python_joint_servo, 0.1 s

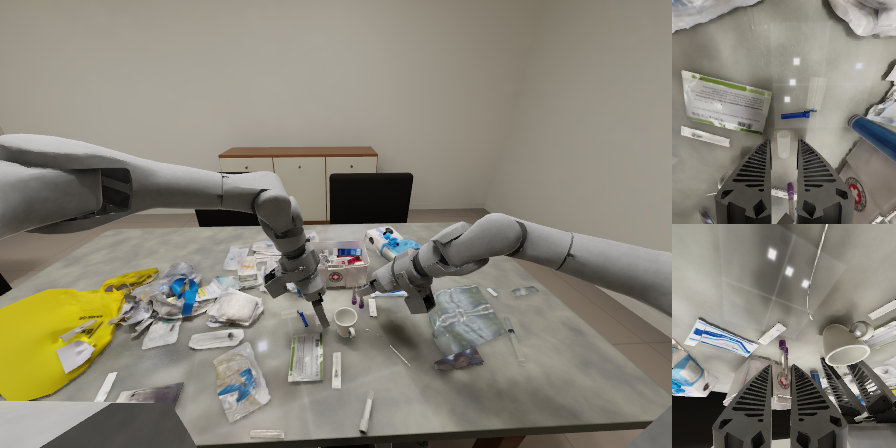R joints -34 -61 -62 -121 -93 49 22, 308 -59 75, 51 43 -74, -64 76 0, 32. L joints -7 38 107 -98 112 -56 21, 259 62 22, 9 -25 -97, 95 31 0, 48. Base. Camera -242 25 574, 89 0 -46, 0 -100 0
right.servo_j([-0.599, -1.064, -1.077, -2.110, -1.627, 0.848, 0.391])
right.gripper.move(0.032)
left.servo_j([-0.128, 0.666, 1.873, -1.717, 1.956, -0.985, 0.358])
left.gripper.move(0.048)
base.move(0.000, 0.000, 0.000)

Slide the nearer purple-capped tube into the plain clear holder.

right.gripper.move(0.024)
left.servo_j([-0.128, 0.662, 1.874, -1.709, 1.958, -0.985, 0.370])
left.gripper.move(0.039)
